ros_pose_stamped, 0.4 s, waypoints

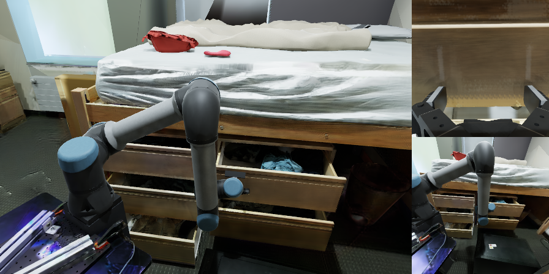R 534 -310 614, 69 27 -67, 37 -93 0, 85. Camera -354 -686 1432, 75 46 -48, 52 -85 0
pose: {position: {x: 0.5344, y: -0.3097, z: 0.6136}, orientation: {x: -0.899, y: -0.173, z: -0.396, w: 0.075}}
gripper: {position: 0.0845}

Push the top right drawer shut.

pose: {position: {x: 0.5670, y: -0.2964, z: 0.6134}, orientation: {x: -0.897, y: -0.173, z: -0.400, w: 0.076}}
gripper: {position: 0.0846}
